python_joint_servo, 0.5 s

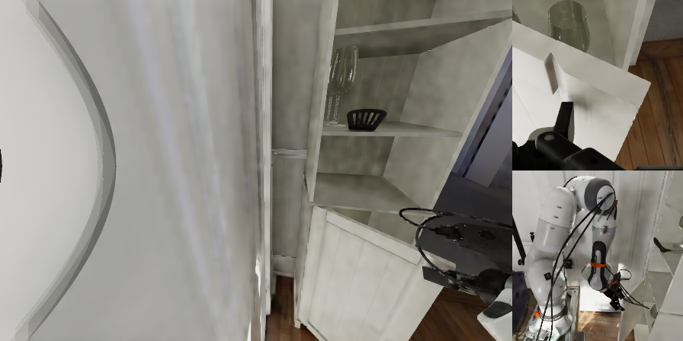R joints 31 25 2 -155 -125 131 -2, 375 114 316, 69 -26 -67, -32 -95 3, 88. Camera 122 561 704, 92 1 -38, 0 -100 -3
arm.servo_j([0.543, 0.437, 0.044, -2.698, -2.186, 2.279, -0.038])
arm.gripper.move(0.088)

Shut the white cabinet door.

arm.servo_j([0.409, 0.555, -0.101, -2.542, -2.464, 2.244, 0.029])
